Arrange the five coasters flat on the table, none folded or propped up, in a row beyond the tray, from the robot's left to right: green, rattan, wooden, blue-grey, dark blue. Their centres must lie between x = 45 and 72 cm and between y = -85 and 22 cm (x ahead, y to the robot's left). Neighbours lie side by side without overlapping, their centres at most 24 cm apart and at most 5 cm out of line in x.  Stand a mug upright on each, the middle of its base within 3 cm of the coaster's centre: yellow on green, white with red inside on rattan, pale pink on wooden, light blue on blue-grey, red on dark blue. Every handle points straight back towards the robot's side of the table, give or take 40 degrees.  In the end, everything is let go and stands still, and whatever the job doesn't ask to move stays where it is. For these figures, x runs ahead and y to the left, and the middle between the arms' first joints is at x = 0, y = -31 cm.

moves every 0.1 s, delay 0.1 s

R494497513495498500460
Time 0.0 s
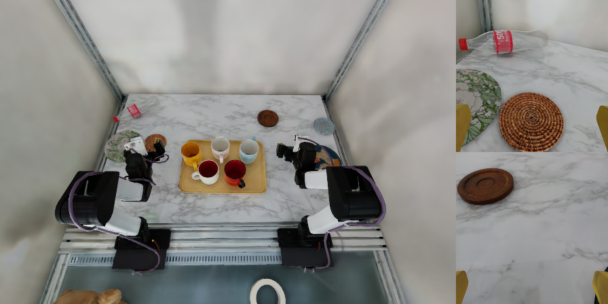C560 R575701373505550587600501493093 L413687369476519595596490526093

R488494526490496500460
R486491532489496500460
R482492534486495499475
R481502529481494498486
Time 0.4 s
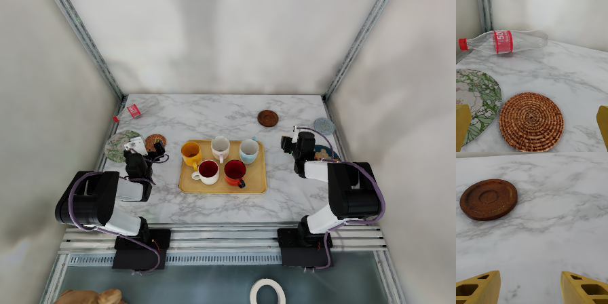C560 R573696382504553585600501495039 L413687369476519595596490526093

R481506527479494498500
R481505527478494498500
R480505525477493498500
R480506523478492497500
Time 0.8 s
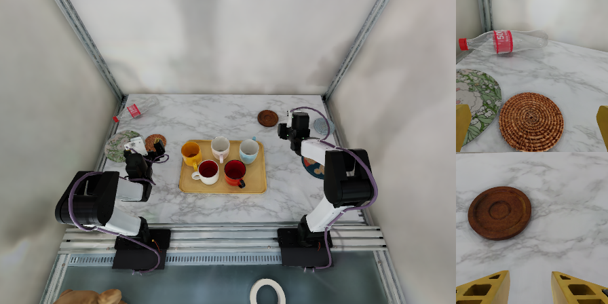C560 R567693395501564577600499499031 L413687369476519595596490526093

R480505522477492497500
R480506520477492497500
R481506519478492497500
R486509506482494498500
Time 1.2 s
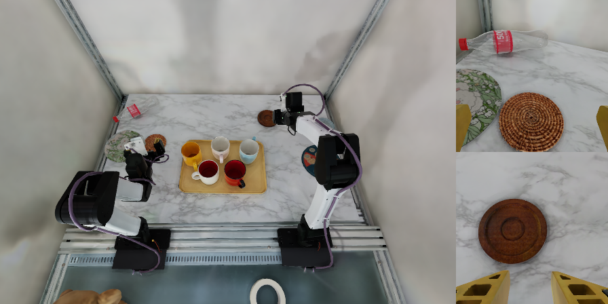C560 R562690408498575566600498505031 L413687369476519595596490526093

R489516500483494498500
R490521499484495498500
R490519505487495498500
R490516503490496498500
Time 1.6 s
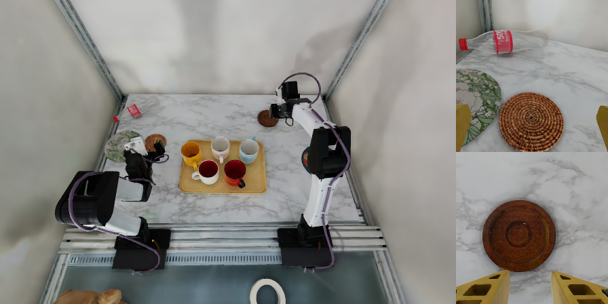C560 R560692413498582557600497508031 L413687369476519595596490526093

R492514498492496499500
R494513497494497499500
R495513498496497500500
R495513500497497500500
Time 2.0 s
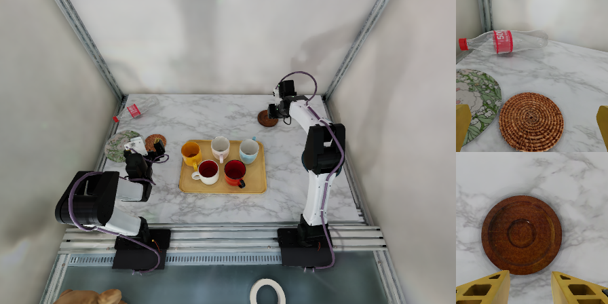C560 R558695414498585552599497510031 L413687369476519595596490526093

R495513501497497500500
R495514502497497500500
R495512502498498500500
R495508502
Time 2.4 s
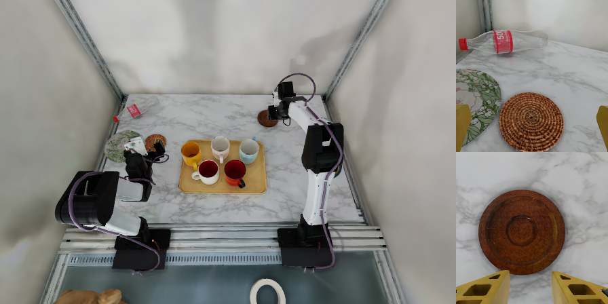C560 R558698414497587550599497511031 L413687369476519595596490526093

R495503503
R495502503
R495502503
R495502503
R496502503
R497501503
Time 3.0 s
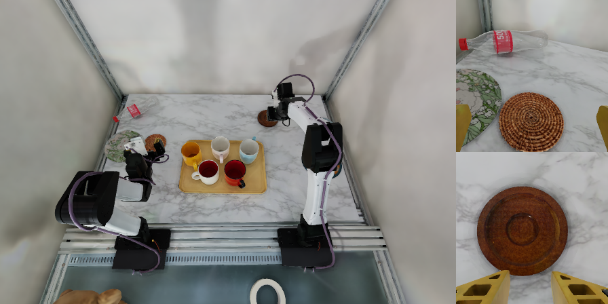C560 R558699414497587549599497511031 L413687369476519595596490526093

R498499502
R499498501
hold
hold
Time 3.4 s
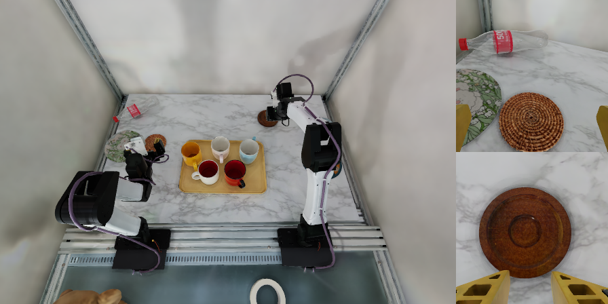C560 R557700414497587549599497512031 L413687369476519595596490526093

R497505510 L500504503492501499460
R494511520500499500500 L499508506485503499460
R492519528 L500508510480504499460
R491527526 L500508512477505498476
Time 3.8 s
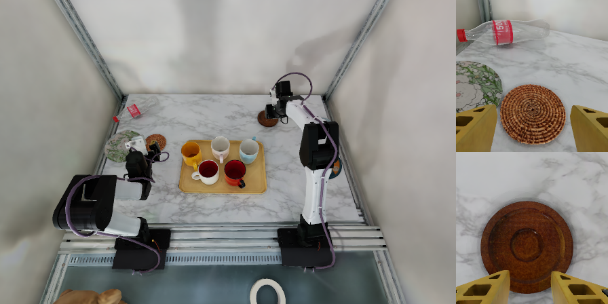C560 R556700420496586552599497513031 L413689370476527593596492527049

R495530514496499499500 L502517510473506498487
R498530504496499499500 L502523506470507498500
R501528495496500499500 L502524503470508498500
R501525495 L502523502470508499500
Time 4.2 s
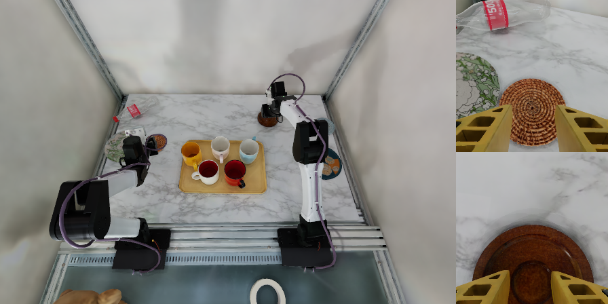C560 R554708426495586551599497514031 L412690375480546586597495525031

R502528491 L503524502469509499500
R503534486 L503526500468509499500
R503535483 L502525499469509499500
R504538478496501499500 L502523497469509499500
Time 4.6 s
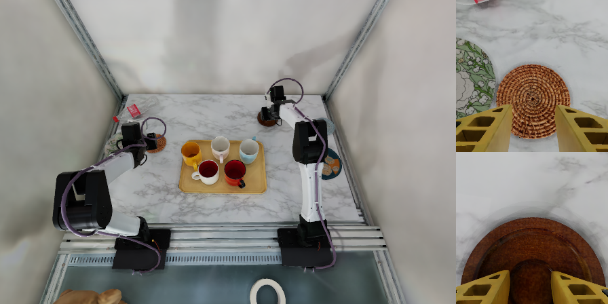C560 R553712426495584554599497514031 L412694378486567573598500519031

R502537474493500499500 L502521495473508499500
R500537472490500498500 L502517493477507499500
R486536469488497498500 L502513490484505499500
R472535464486494497500 L501509491489504499500
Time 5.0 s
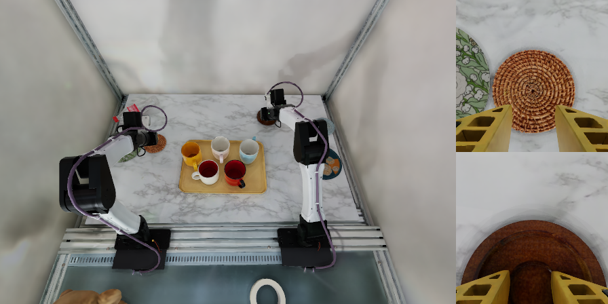C560 R553712428493580560599497514031 L413698380490582557599504513031

R474536463485494497500 L500506493493503499500
R469536460485493497500 L500502497496502499500
R470535459485493496500 L500500499497502499500
R470534458485493496500 L500499500498502499500
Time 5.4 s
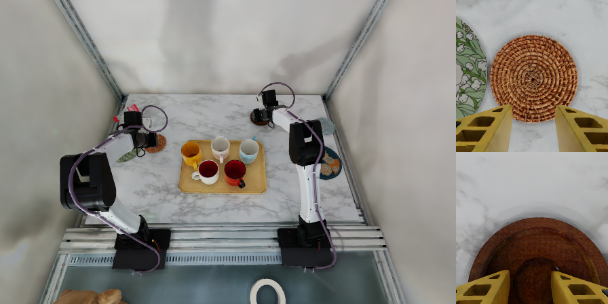C560 R541712426489579560598497521031 L413700378491585552599504511031

R466534456486492496500
R465533455486492495500
R468532454486492495500
R469532454485492494500
